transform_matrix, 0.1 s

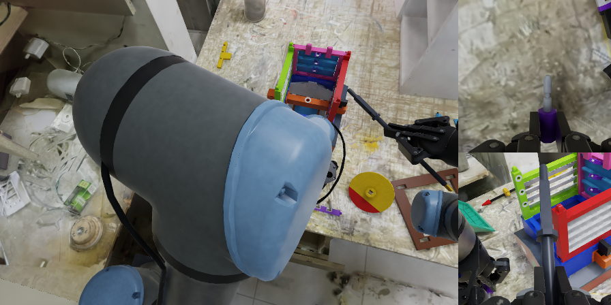R 445 -189 276, 41 76 -51, 83 -54 -14, 10. L 397 13 37, 5 13 -99, -90 43 1, 14. Camera 91 7 885, 36 21 -91, 23 -96 -13
right matrix: 0.386 0.827 0.408 0.445 0.363 -0.543 0.757 -0.189 0.848 -0.144 -0.510 0.276; gripper: 0.010
left matrix: -0.426 -0.903 0.055 0.397 -0.894 0.430 0.130 0.013 -0.141 0.007 -0.990 0.037; gripper: 0.014

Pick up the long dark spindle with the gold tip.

right matrix: 0.387 0.827 0.408 0.445 0.363 -0.543 0.757 -0.189 0.848 -0.145 -0.510 0.276; gripper: 0.000
left matrix: -0.399 -0.915 0.055 0.396 -0.905 0.403 0.136 0.011 -0.146 0.004 -0.989 0.035; gripper: 0.000
